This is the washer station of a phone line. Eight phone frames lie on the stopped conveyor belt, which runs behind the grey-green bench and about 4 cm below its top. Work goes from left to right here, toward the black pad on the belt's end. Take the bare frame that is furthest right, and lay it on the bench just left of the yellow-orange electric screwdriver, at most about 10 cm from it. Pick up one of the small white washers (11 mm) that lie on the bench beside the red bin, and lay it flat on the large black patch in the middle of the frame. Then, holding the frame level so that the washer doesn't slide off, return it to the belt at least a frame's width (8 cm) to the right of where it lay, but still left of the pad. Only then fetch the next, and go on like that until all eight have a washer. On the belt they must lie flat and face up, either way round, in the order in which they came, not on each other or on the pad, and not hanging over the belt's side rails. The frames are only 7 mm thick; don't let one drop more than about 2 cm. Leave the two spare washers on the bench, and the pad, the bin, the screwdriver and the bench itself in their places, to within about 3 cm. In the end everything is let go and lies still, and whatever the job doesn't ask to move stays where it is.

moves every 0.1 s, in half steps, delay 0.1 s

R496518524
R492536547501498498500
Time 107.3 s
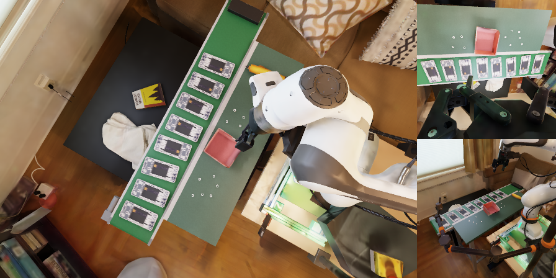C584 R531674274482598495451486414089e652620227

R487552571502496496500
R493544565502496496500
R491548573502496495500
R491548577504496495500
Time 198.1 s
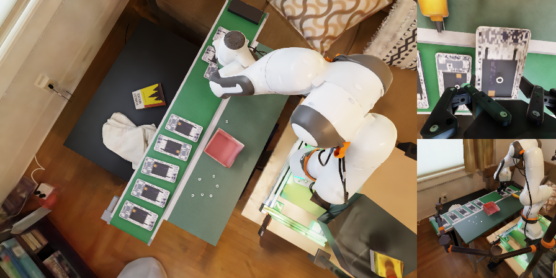C584 R520774349497600500458499409080e572627282

R418536522499506493490
R435550512499506493490
R454556503499506493490
R472558498500504491490
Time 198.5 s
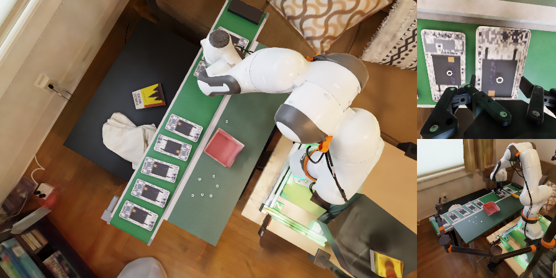C584 R510778351497600500457499410080e566633285

R481552498501504494490
R485540500501504494490
R484530501502504496490
R488522503503504497490
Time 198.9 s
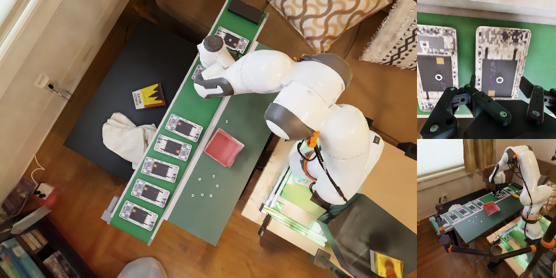C584 R507786350499600499456498410080e562639288

R489520504
R492514503
R493512501
R493512501
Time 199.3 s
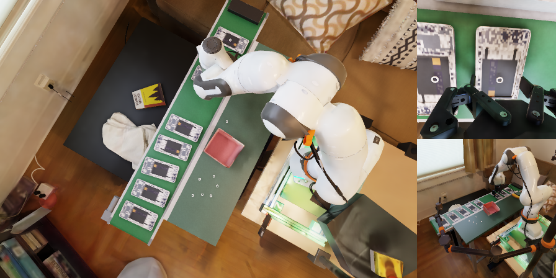C584 R506790351499600499456499410080e560641289

R494510499
R497508497
R497506497
R497506497
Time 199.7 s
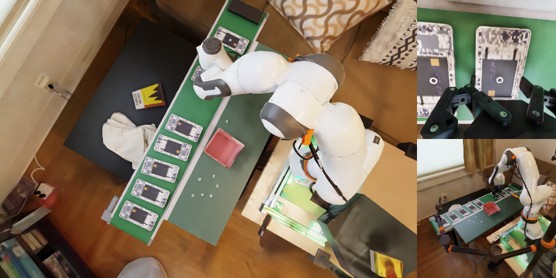C584 R506791351499600499456499410080e560642289

R497506497
R497506497
R500506496
R500506496
R502506496
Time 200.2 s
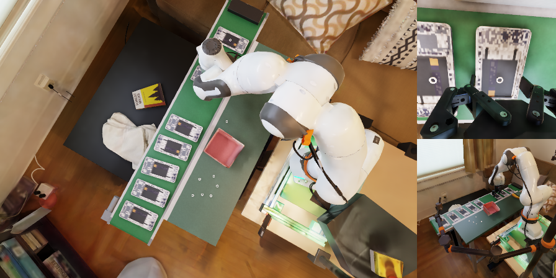C584 R506791351499600500454499411080e560642289

R505506498
R505506498
R507506499
R507506499
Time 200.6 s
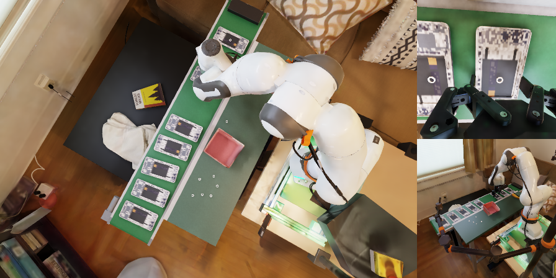C584 R505791350499600500454500411080e559642289

R504502500499500497514
R500502500499500497510
R500494500499500497510
R499486502
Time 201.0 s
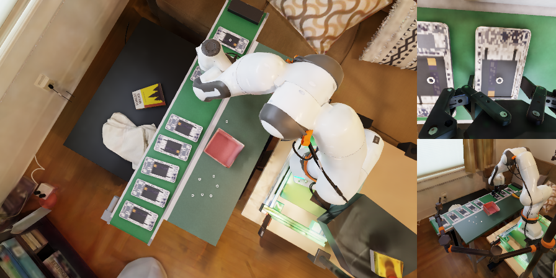C584 R505791350499600500454499411087e559642289

R499472506
R502460510
R507446508
R513430506
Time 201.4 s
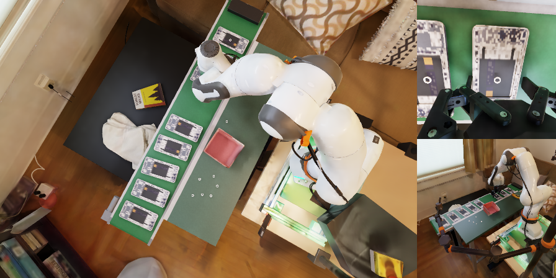C584 R504791350499600500454500411089e559642288

R504430477
R494432447497496497500
R484440420498496495500
R492454430498496495500
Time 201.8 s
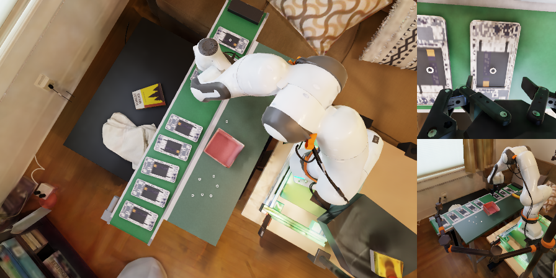C584 R501785348498600501454500411089e560639286

R492460426
R494466427
R489466423
R496468441
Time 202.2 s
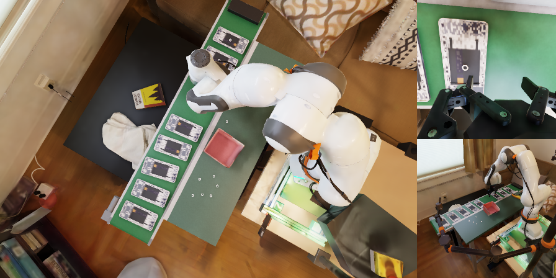C584 R496783336499600500455500411089e559637280

R493468438499496497500
R490468434
R486470425
R492470441
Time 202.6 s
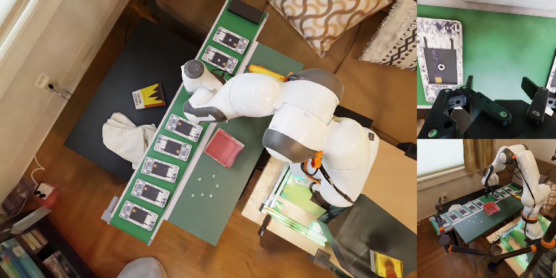C584 R491783326500600500456500410089e557635276

R487472437
R484474433501498498500
R479476425
R487476441
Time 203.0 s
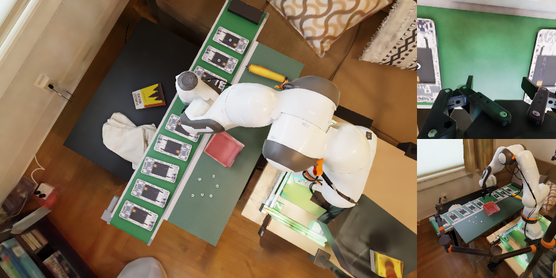C584 R486783316500600500457500410089e556635271

R484478438500496500500
R482480437
R479482431
R484482444
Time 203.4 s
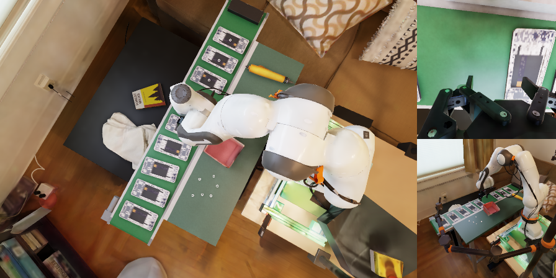C584 R482783305500600500458500409089e554635266

R486492450
R487500461
R490508469500498500500
R492512474
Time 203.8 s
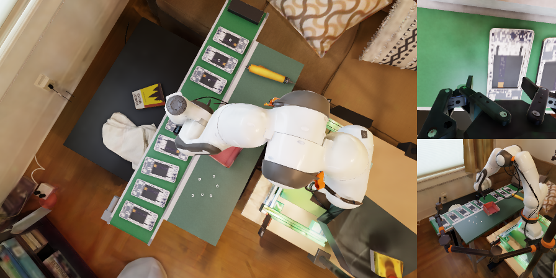C584 R478783297500600500458500409089e553635263

R491510481
R489506486
R489502491
R488502497
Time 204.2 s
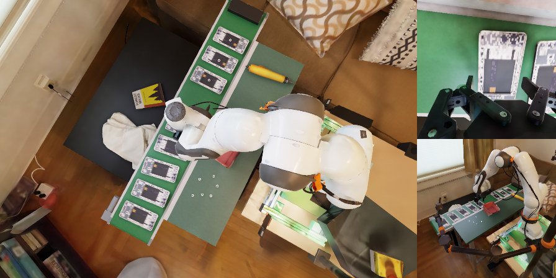C584 R477786292501600499458500409089e551637262

R492506503
R493504506
R494504508
R494504508
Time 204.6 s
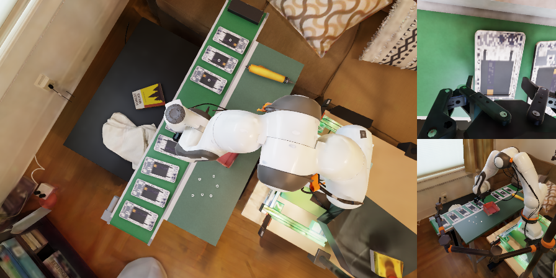C584 R477788291501600500458500409089e550638261

R492498507
R492496507
R492492507
R492490507
